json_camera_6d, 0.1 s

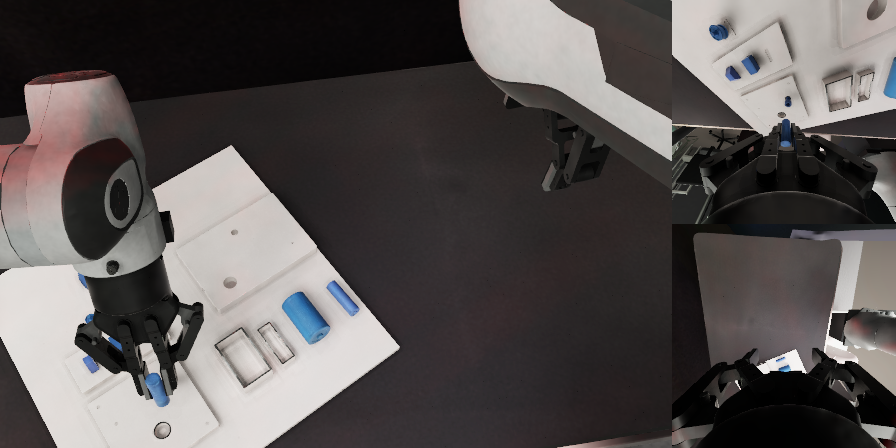R 176 -74 609, 1 50 87, 23 84 -49, 85. L -191 164 735, 10 88 47, 98 -17 12, 15. Camera 797, 0 -52 -85
{"right": {"position": [0.176, -0.074, 0.609], "rotation": [0.973, -0.204, 0.106, 0.230, 0.842, -0.489], "gripper": 0.085}, "left": {"position": [-0.191, 0.164, 0.735], "rotation": [-0.187, -0.453, 0.872, 0.978, -0.172, 0.120], "gripper": 0.015}}

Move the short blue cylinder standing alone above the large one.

{"right": {"position": [0.176, -0.074, 0.609], "rotation": [0.973, -0.204, 0.106, 0.230, 0.842, -0.489], "gripper": 0.085}, "left": {"position": [-0.197, 0.196, 0.738], "rotation": [-0.123, -0.439, 0.890, 0.989, -0.129, 0.073], "gripper": 0.000}}
